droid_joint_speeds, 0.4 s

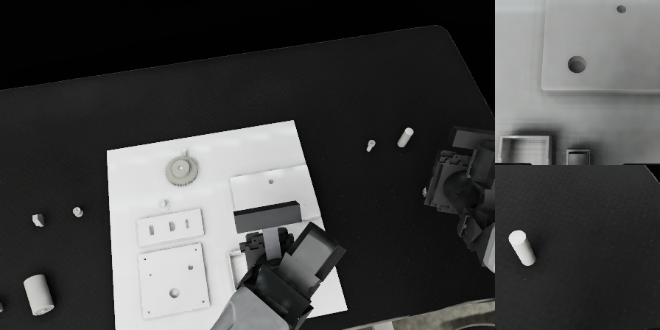R joints -23 96 48 7 0 0, 380 -408 43, 70 -28 -66, -38 -93 0, 31. L joints -53 116 80 -31 -27 -46, 301 -70 34, 58 -1 -81, -3 -100 -1, 12. Camera 145 -1 763, 44 -10 -89, -22 -98 0

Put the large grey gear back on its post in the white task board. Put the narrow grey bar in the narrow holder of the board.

[-0.01, 0.05, -0.03, 0.07, -0.01, 0.00, 0.59, 0.00, 0.00, 0.00, 0.00, 0.00, 0.00, 1.00]
